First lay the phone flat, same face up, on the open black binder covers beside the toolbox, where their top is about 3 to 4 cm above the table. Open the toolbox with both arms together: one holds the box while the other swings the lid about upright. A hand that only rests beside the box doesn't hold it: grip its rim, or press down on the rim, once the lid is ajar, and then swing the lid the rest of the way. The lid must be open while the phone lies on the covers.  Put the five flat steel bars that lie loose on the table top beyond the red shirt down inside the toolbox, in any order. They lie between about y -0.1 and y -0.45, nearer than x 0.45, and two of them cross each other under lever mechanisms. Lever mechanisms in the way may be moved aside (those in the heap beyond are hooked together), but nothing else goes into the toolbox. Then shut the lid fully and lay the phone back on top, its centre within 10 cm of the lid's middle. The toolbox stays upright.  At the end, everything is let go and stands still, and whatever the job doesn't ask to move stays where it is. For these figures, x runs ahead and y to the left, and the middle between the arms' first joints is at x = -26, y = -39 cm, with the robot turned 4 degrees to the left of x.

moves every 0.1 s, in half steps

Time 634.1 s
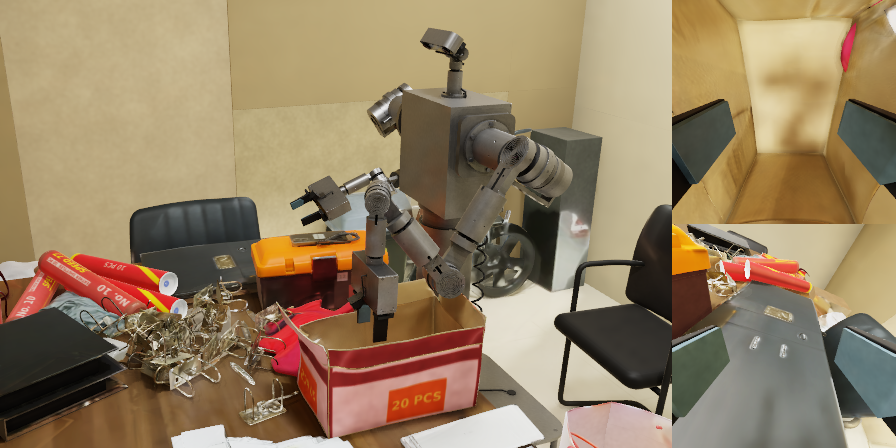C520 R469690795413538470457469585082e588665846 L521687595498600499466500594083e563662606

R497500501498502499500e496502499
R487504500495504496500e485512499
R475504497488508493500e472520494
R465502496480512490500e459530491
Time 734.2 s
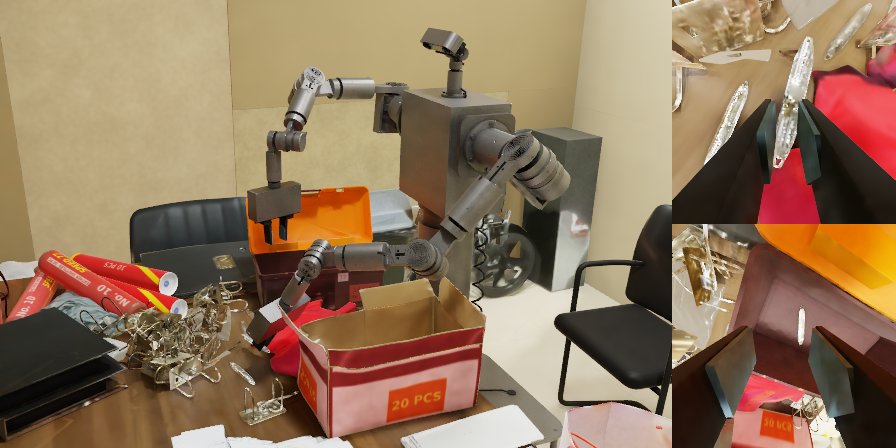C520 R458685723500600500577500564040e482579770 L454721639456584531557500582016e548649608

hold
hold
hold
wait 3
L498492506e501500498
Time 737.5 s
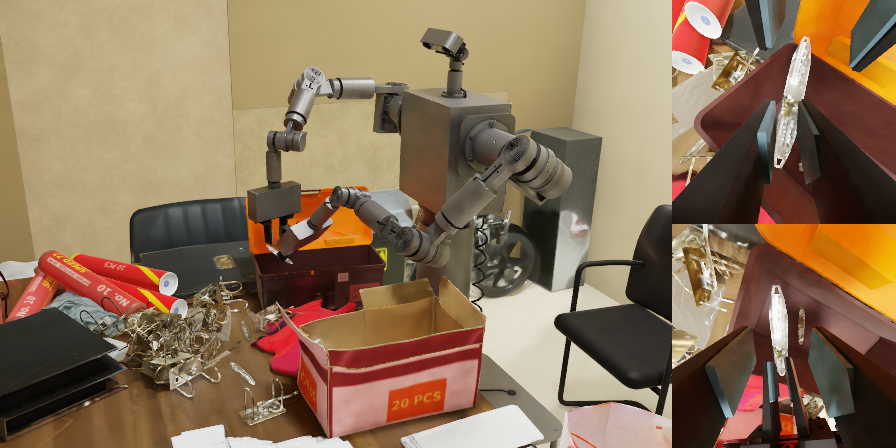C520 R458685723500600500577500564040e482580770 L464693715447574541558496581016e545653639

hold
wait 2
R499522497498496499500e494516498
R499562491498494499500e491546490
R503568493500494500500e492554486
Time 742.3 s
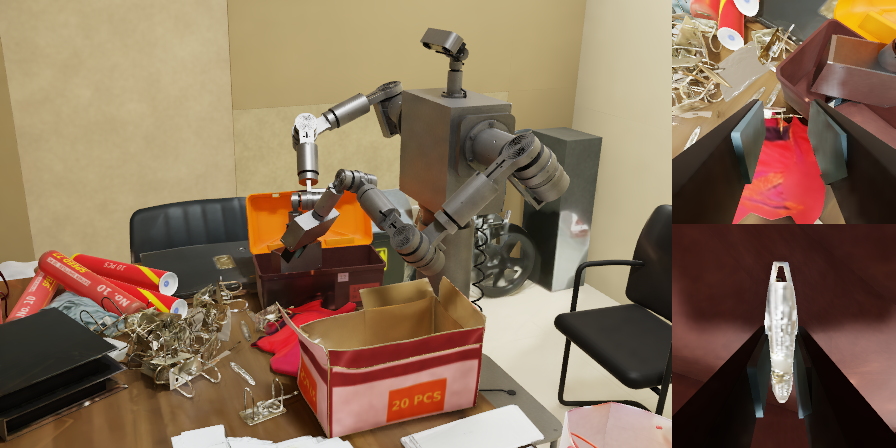C520 R473729725501600500574499568014e478612769 L471682688452582532555500583033e542644618

hold
hold
R500500500500500500527
R500500500500500500527
R500500500500500500517
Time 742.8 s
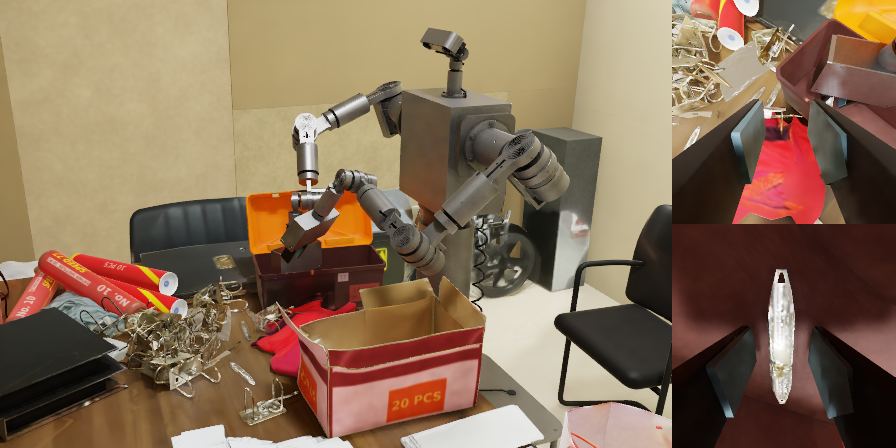C520 R473729725501600500574499568040e478612769 L471682688452582532555500583033e542644618

hold
hold
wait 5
R491488501501502503500e501490498
R471458502e499464497
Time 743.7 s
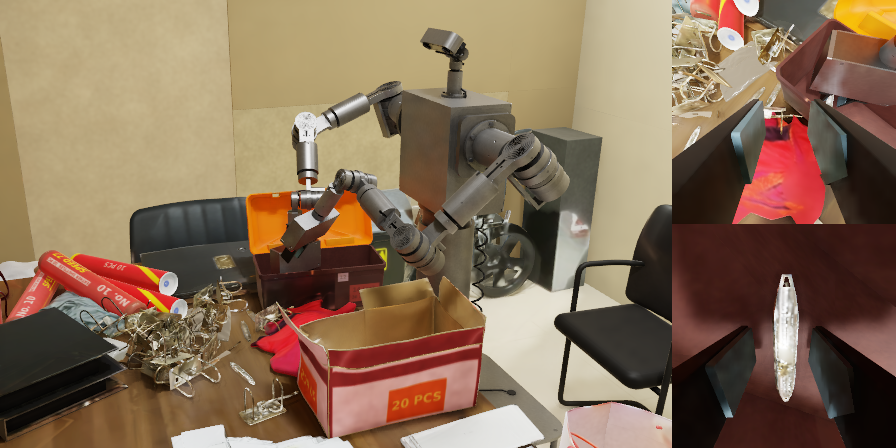C520 R471727724500600500574500567040e478610769 L471682688452582532555500583033e542644618

R451420501503504503500e499434497
R441388499505506504500e505414498
R446370495e511400498
R462366488497502501500e516398502
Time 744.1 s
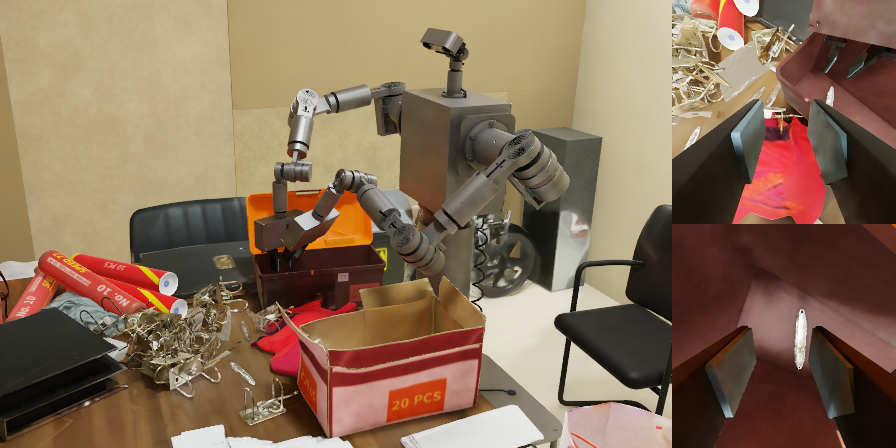C520 R461707725499600503576499565040e478595769 L471682688452582532555500583033e542644618

R475372486496502500500e519406505
R488396487494502498500e519426505
R495434490e514454503
R498474495e506482500
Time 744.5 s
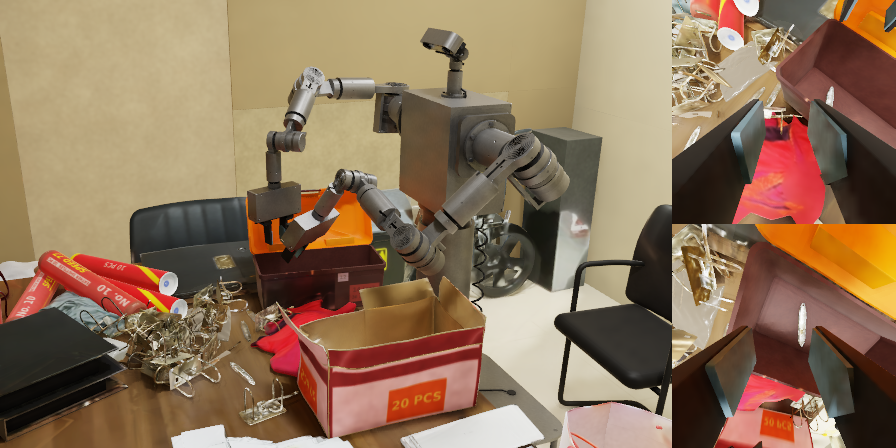C520 R458685723500600500577500564040e482579770 L471682688452582532555500583033e542644618

R499496497
hold
hold
hold
L490504492500496500500e500500500
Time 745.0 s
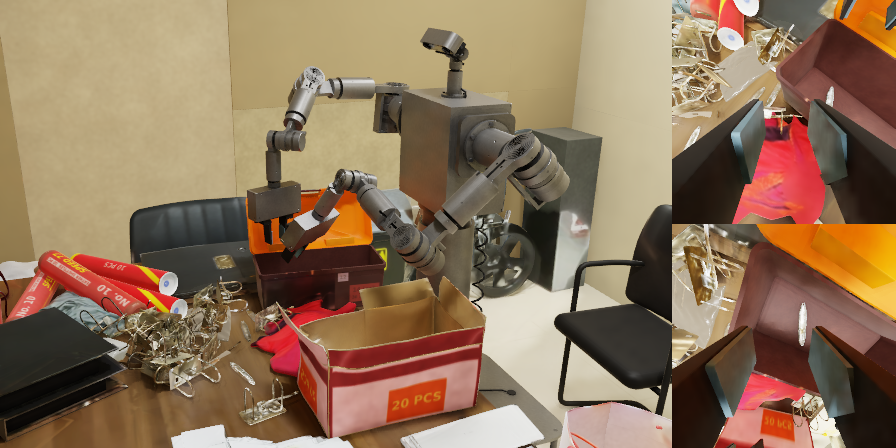C520 R458685722500600499577500564040e482579770 L471682688452582532555500583033e542644618

L463516467502482501500e503506499
L435534433506468502500e508512495
L418552399506456500500e514518492
L414570370504448500500e515522495
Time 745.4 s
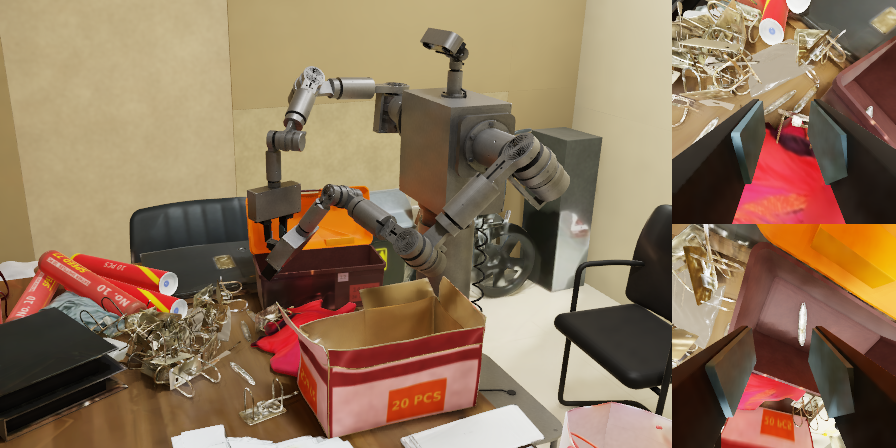C520 R458685722500600499577500564040e482579770 L455690671444580520531498595033e544646617

L425588346502444501500e517524494
L446596335499446502500e521526491
L470604329498450499500e521526491
L495602342497458497500e519524494
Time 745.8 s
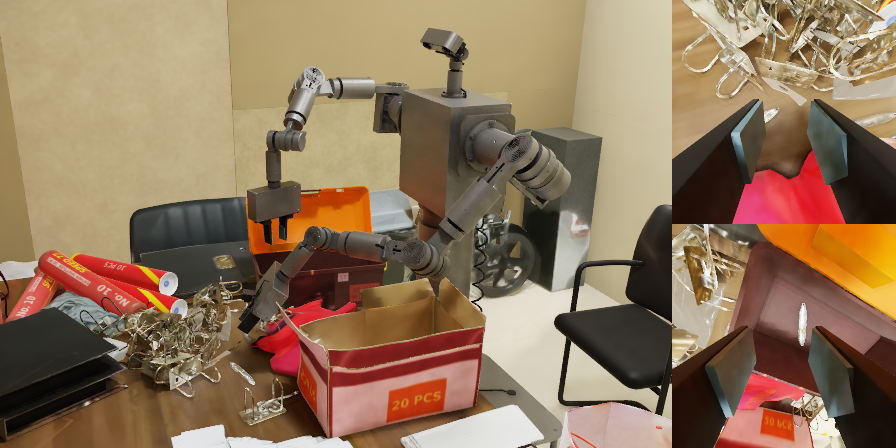C520 R458685722500600499577500564040e482579770 L445711635440580497492498600033e548651615

L510588369495466496500e517520496
L518572400497474497500e512514496
L514540445499486497500e508508496
L508518478e502504501
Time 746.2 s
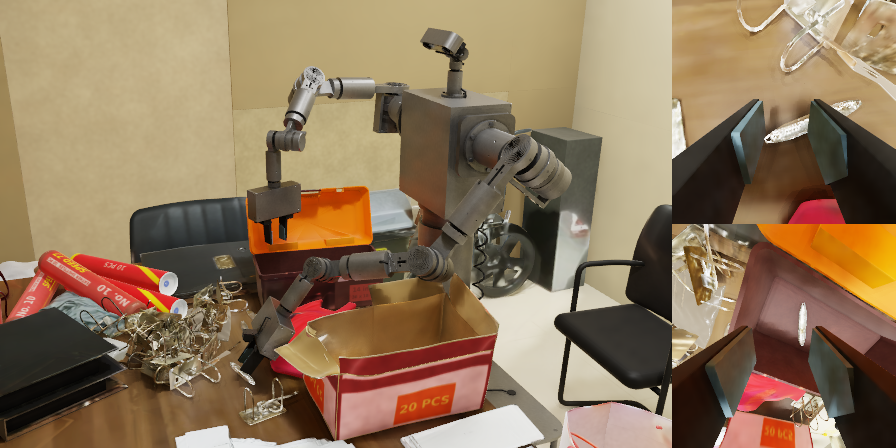C520 R458685722500600499577500564040e482579770 L448724617444581485475500597033e550654614

L501502496
hold
hold
hold
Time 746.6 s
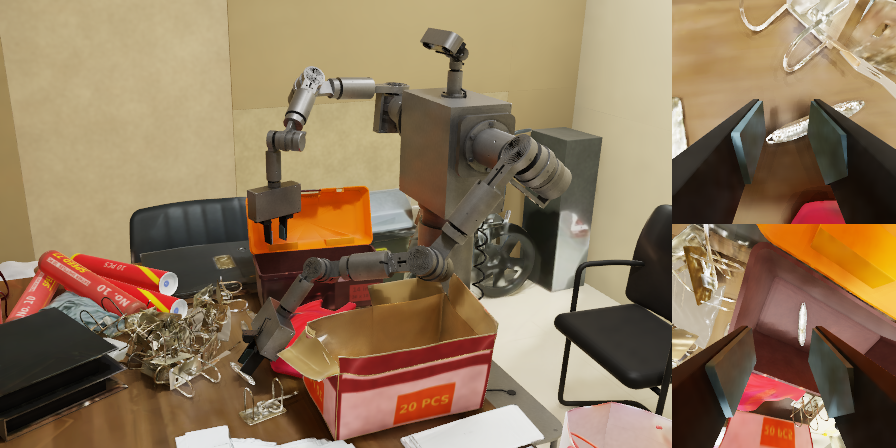C520 R458685722500600499577500564040e482579770 L448724617444581485475500597033e550654615

L500512500500500500474
L500524500500500500474
L500524500500500500488
L500520500
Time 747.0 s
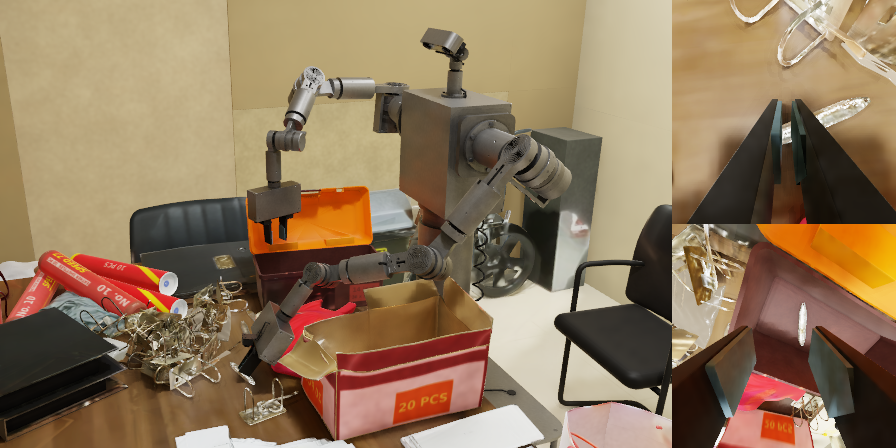C520 R458685722500600499577500564040e482579770 L447727617443581486476500597006e550654616

L501516498
L501510498
L500508500
L502508501
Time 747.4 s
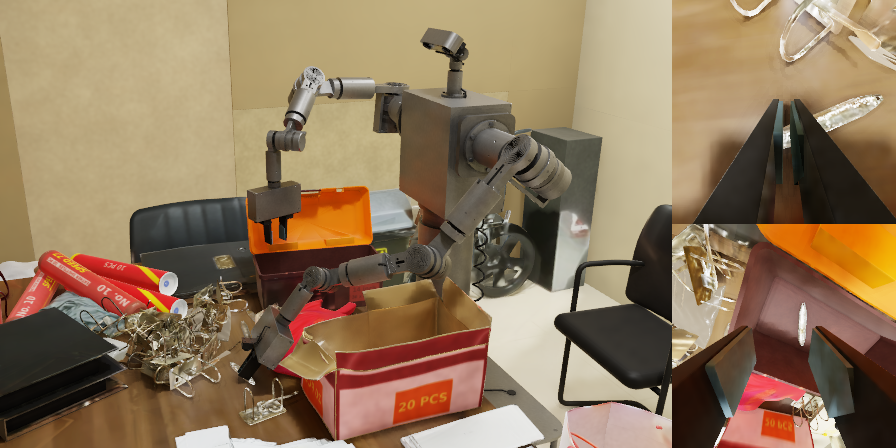C520 R458685722500600499577500564040e482579770 L447729617443581485477501597005e549654617

L501504513501498498500
L500502523502496494500
L500502530504496495500
L500500530501498496500
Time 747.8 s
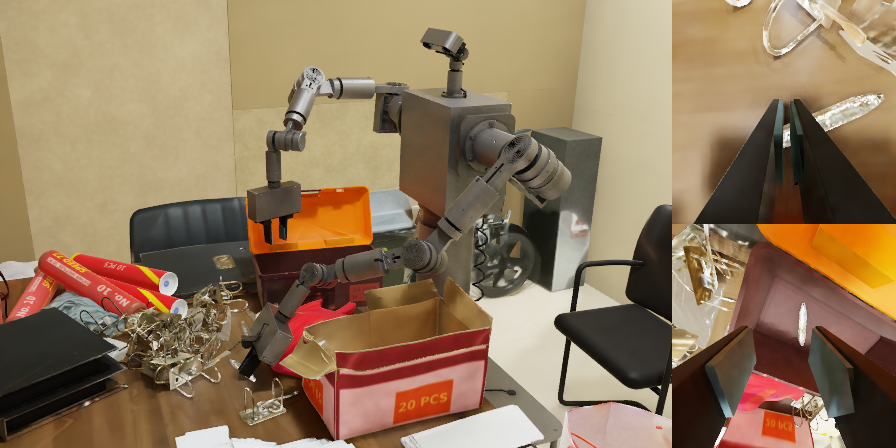C520 R458685722500600499577500564040e482579770 L447729621445582485474500597005e547653621

L500500528502496494500
L499500519
L499500519499494502500
L504500523498490506500
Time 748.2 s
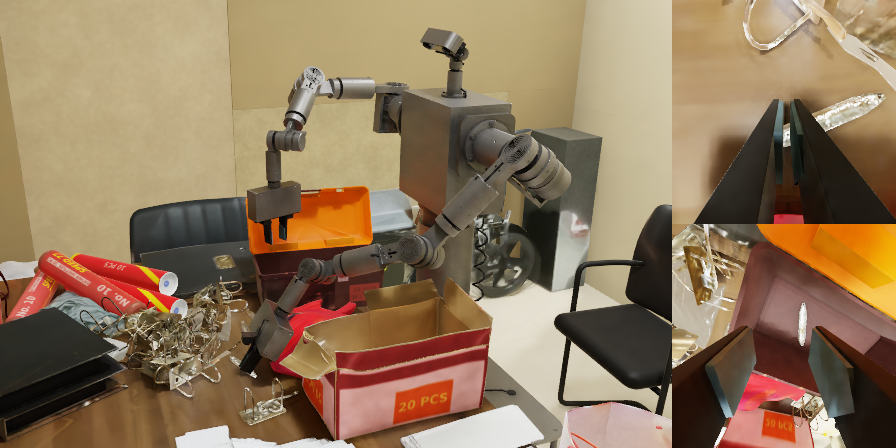C520 R458685722500600499577500564040e482579770 L447729625447583483470500595005e546652625

L507502528498490506500
L506502530498490506500
L504500523499492504500
L513502518502488501500
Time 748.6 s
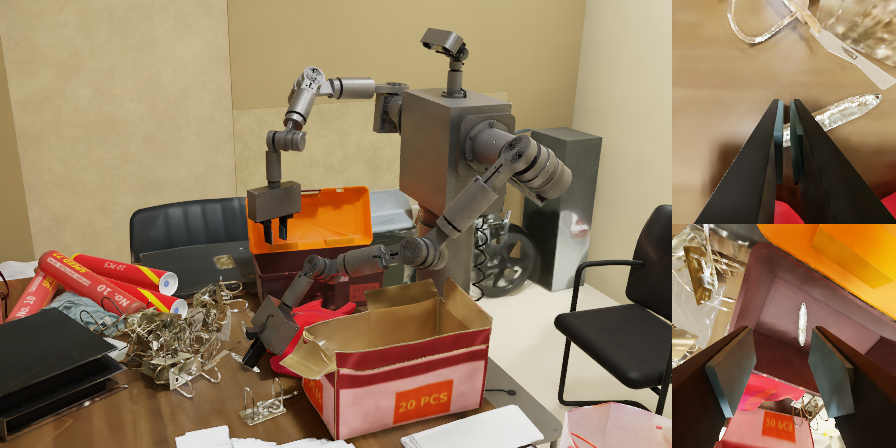C520 R458685722500600499577500564040e482579770 L448729630445581478462500593005e547654629

L522502517500480500500
L522500517500478500500
L516502514502486501500
L517502513500484500500
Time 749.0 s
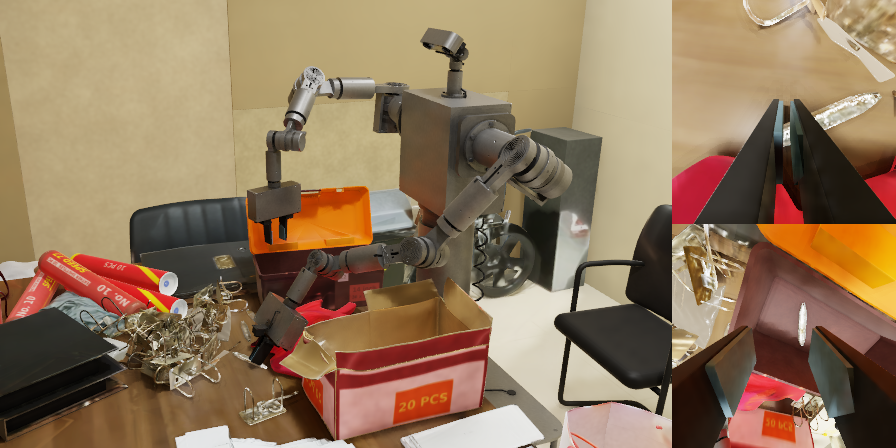C520 R458685722500600499577500564040e482579770 L452729633449581470450500586005e548656634

L519500511500478500500
L518500515500478500500
L512502509501488498500
L503490503
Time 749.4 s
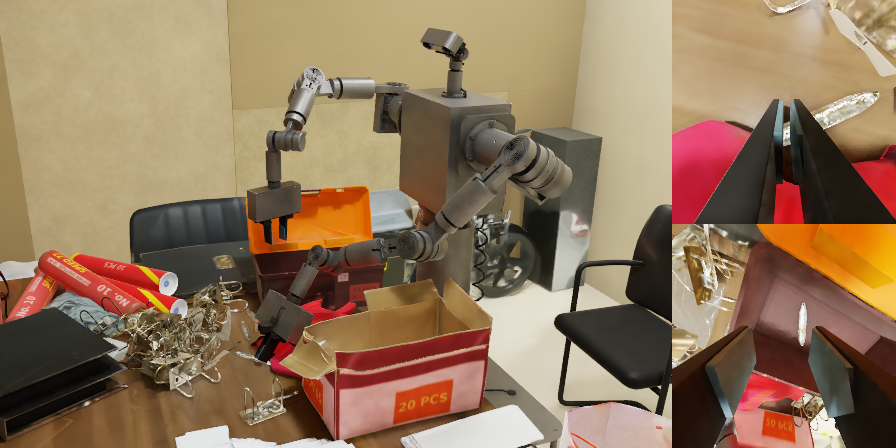C520 R458685722500600499577500564040e482579770 L455729636453581464440500580005e547654639

L500478500
L499476502499500502529
L499478502499500502529
L499488502505512493515
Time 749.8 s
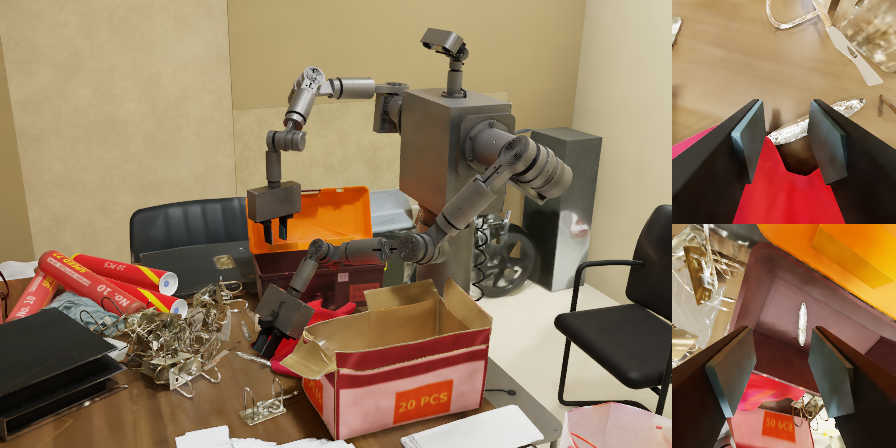C520 R458685722500600499577500564040e482579770 L456725636454582466441501581033e547655637

L495498502509526486500
L494498500509530486500
L496498500507530488500
L496496500505530491500
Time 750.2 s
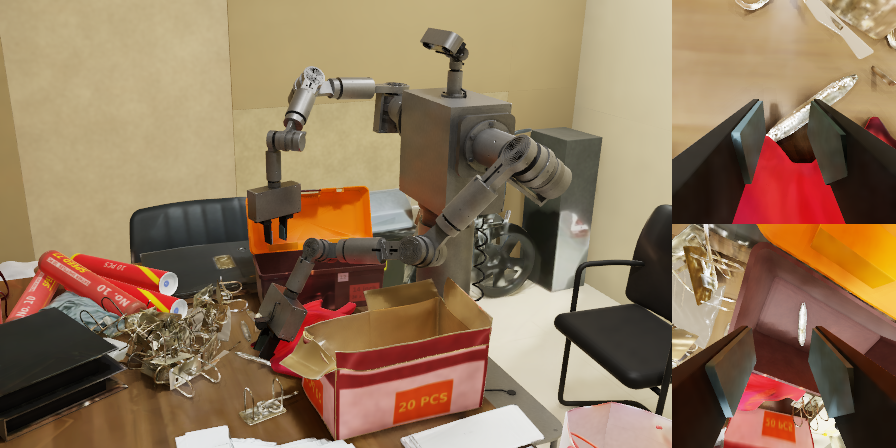C520 R458685722500600499577500564040e482579770 L456726637457588481462501592033e547654630

L496496500503530493500
L496498500500532496500
L497496503500534500500
L500500500500518500500
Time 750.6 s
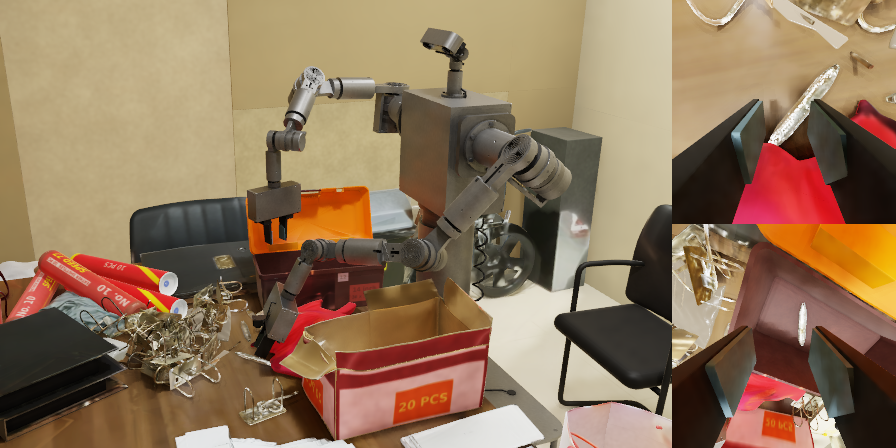C520 R458685722500600499577500564040e482579770 L454725637456589492484500599033e547654624

L498500499499518502500
L498496506501530503500
L500498500500518500500
L500498500499518502500
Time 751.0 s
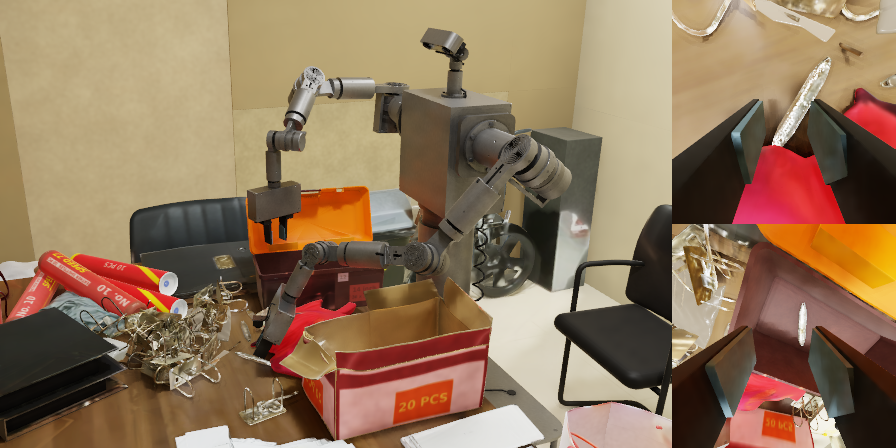C520 R458685722500600499577500564040e482579770 L454725638454589500500500600033e548654620

L499498504500530506500
L499498502502534507500
L501500503502534505500
L500498500500532506500
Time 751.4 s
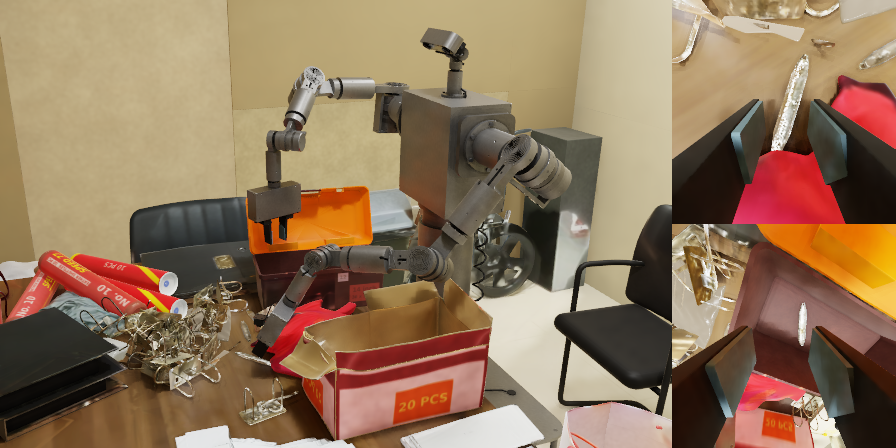C520 R458685722500600499577500564040e482579770 L454724639452587513525499597033e550654614

L500496500502532507500e506500483
L499496502502534505500e502496488
L499496504502532505500
L498498499501518503500
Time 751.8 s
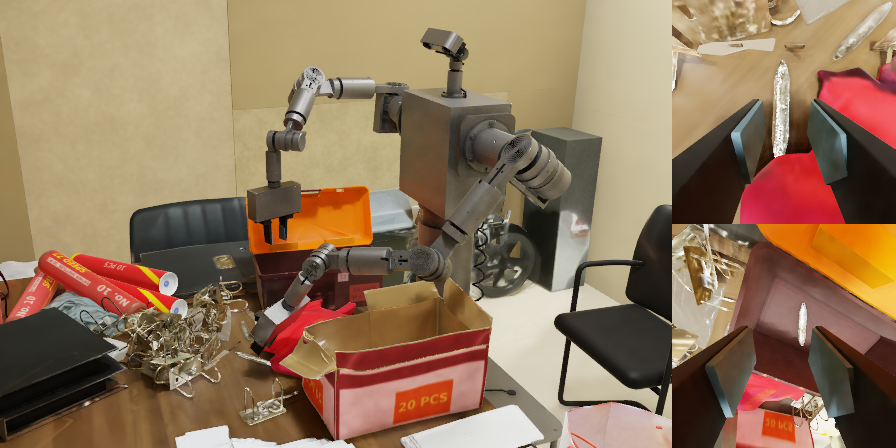C520 R458685722500600499577500564040e482579770 L454724641453584526549500587033e550653611

hold
hold
hold
hold
L503514499499500497500e495496502
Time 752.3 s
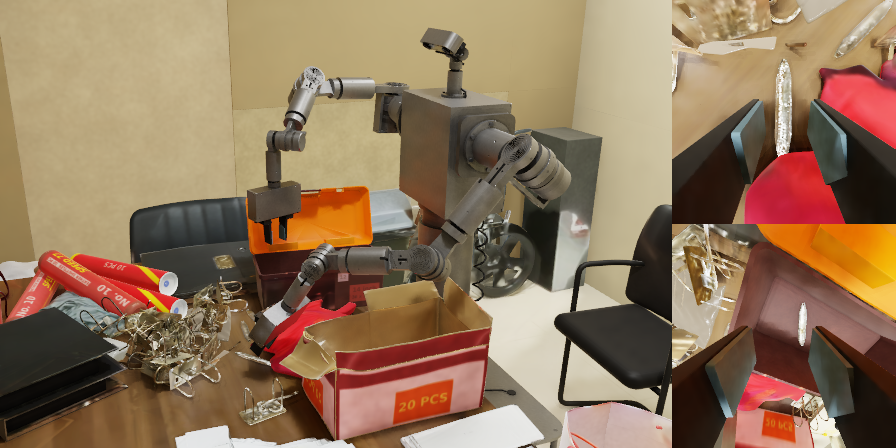C520 R458685722500600499577500564040e482579770 L454724640454585526549500587033e550652611

L507536494496504492500e481482512
L507538488495504492500e477478515
L500516494e489488507
hold
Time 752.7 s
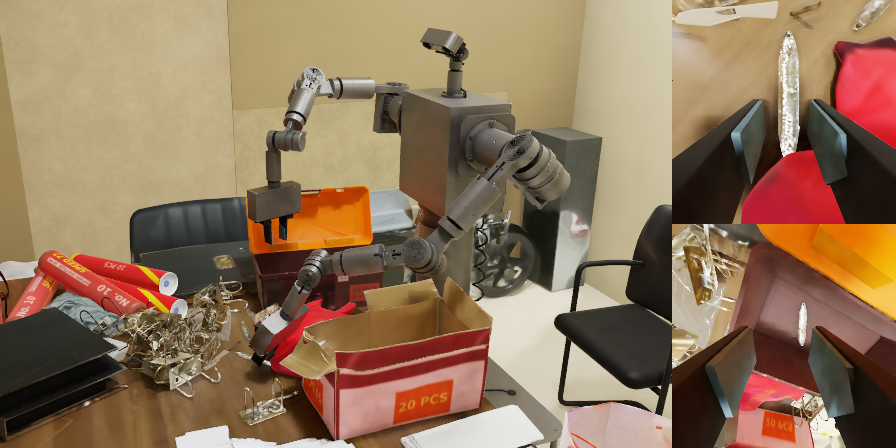C520 R458685722500600499577500564040e482579770 L455730638457587525550500587033e547649613

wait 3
L501500503
L503500503
L504502501
L501502503
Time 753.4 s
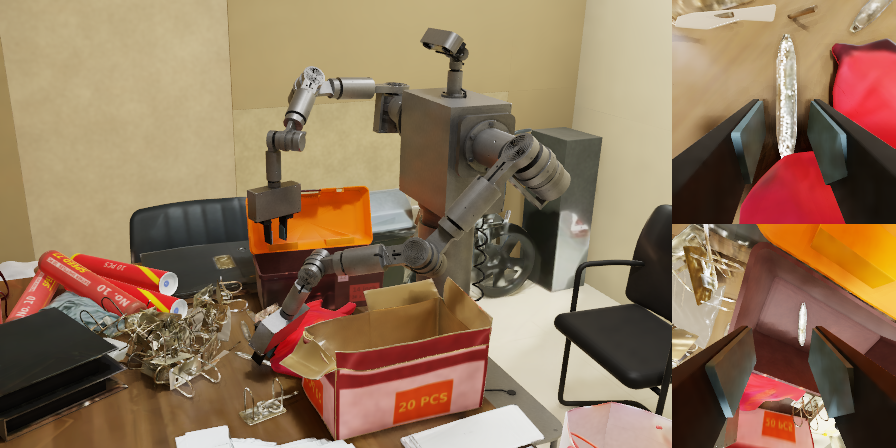C520 R458685722500600499577500564040e482579770 L455729639457587525550500586033e547649613

L500504500
hold
L500502500
Le504508508
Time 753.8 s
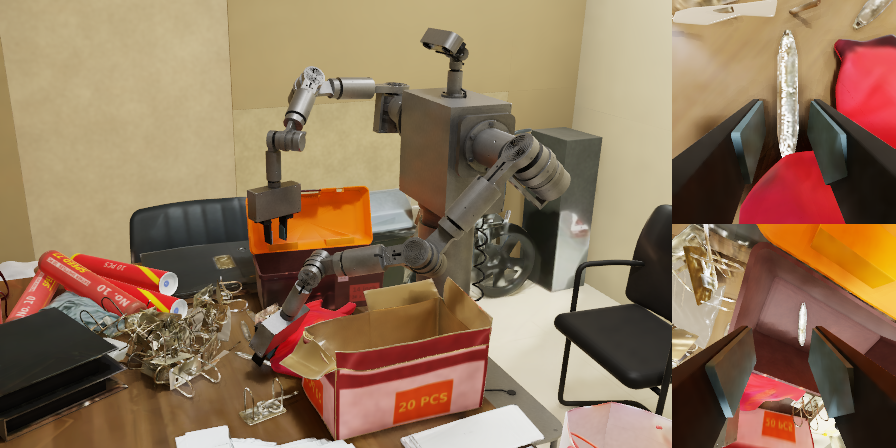C520 R458685722500600499577500564040e482579770 L455730638457587525550500586033e547649613

L499502502e504508508
L500502504502500501467
L500500500500500500467
L500500500500500500482
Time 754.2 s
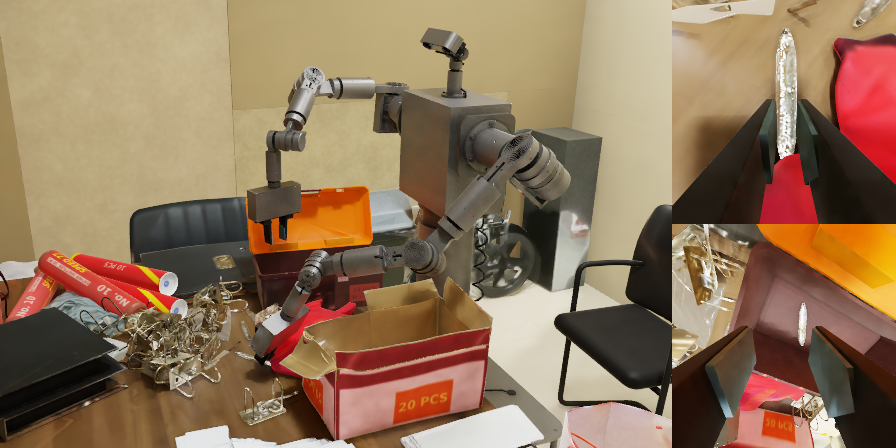C520 R458685722500600499577500564040e482579770 L455730639457587525550500586014e547650614

L500500500500500500487
L500500500500500500487
L500500500500500500487
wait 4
L500488500
L500476500
L500472500
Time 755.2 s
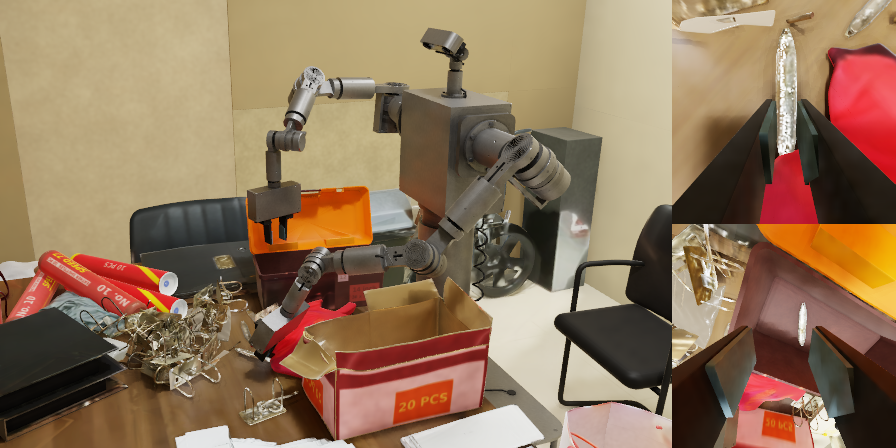C520 R458685722500600499577500564040e482579770 L455727639457587525550499586014e548650613

L500472500
L501472498
L501474498
L498480499
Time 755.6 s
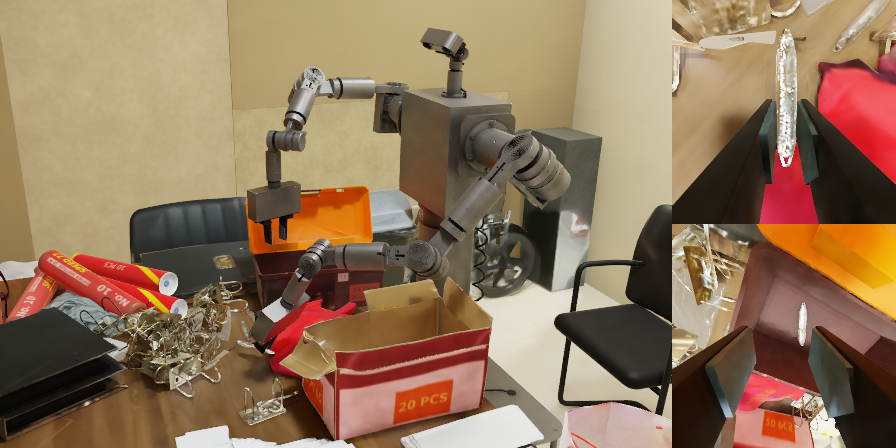C520 R458685722500600499577500564040e482579770 L456722639458587525550499586014e548650610

L498492499
hold
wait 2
L493478514501502503490e497494497
L478422554503506510490e486472493
